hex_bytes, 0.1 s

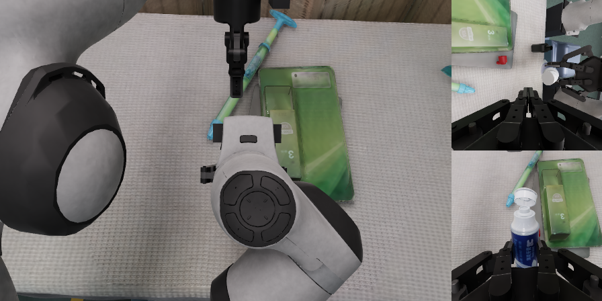R 27 638 273, 0 87 49, 100 1 -1, 28. L 19 578 404, 1 78 -62, -2 -62 -78, 1. Camera 840, 0 90 44, 100 0 0

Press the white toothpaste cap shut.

8008008007F97FA80BFEC8218058097F57F77FFFFE
